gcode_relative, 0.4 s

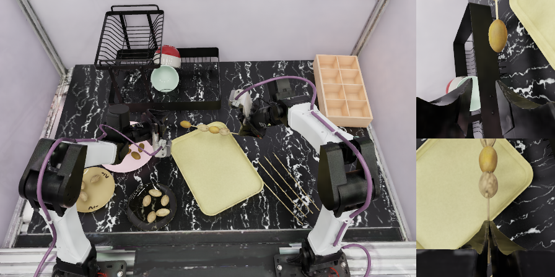R 383 -139 127, 23 72 -65, 95 -30 1, 1. L 454 95 115, 45 -84 -30, -39 12 -91, 31. Camera -151 -25 956, 53 -1 -85, -4 -100 -1

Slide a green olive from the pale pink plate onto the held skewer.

T1 G91 G1 X0.8 Y0.3 Z-0.6 A0.0 B0.0 C0.0 S0.0
T2 G91 G1 X-0.1 Y-0.2 Z0.7 A0.0 B0.0 C0.0 S30.7
